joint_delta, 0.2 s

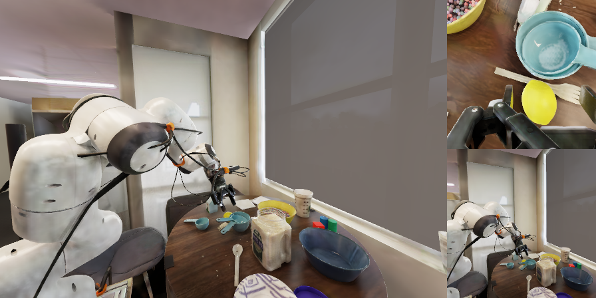R joints -56 30 93 -120 -62 97 -51, 527 126 76, 23 -48 -84, -92 -38 -3, 75. Camera 215 -456 400, 44 90 -6, 90 -44 -2

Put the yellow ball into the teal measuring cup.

R505507495490487517504499
